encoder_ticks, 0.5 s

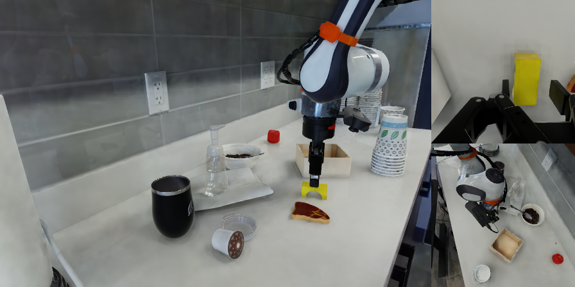R joints -4 10 -4 -147 2 158 -42, 442 -65 48, 0 0 -100, -53 85 0, 51. Camera 67 528 368, 76 -57 -31, -61 -79 -4
2002,2165,2001,372,2075,3843,1572,51

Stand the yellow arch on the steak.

2001,2208,2002,391,2087,3866,1567,51
